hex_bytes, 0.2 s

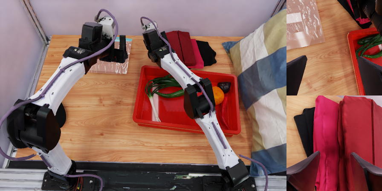R 85 884 796, 16 52 84, 91 -42 8, 52. L -117 728 633, 37 57 73, 93 -18 -34, 89. Camera 963, -1 86 51, 100 1 0

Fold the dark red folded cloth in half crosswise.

9068E96DE8618198D12FE8077FD7FE8037F7803000
